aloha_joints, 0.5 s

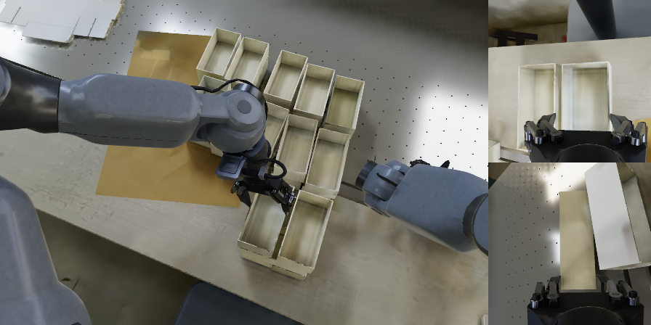R joints 55 83 -134 92 -82 37 -20, 635 -244 64, 58 -36 -74, -76 10 -64, 52. L joints 124 50 -86 -109 -8 -30 52, 385 64 162, -11 -30 -95, -5 95 -30, 85. Camera 115 7 967, 39 16 -90, 38 -92 0
[2.170, 0.875, -1.506, -1.896, -0.136, -0.521, 0.908, 0.95, 0.960, 1.446, -2.344, 1.598, -1.436, 0.640, -0.346, 0.58]

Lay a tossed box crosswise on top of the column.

[2.173, 0.898, -1.515, -1.892, -0.147, -0.507, 0.907, 0.94, 0.960, 1.446, -2.344, 1.598, -1.436, 0.640, -0.346, 0.54]
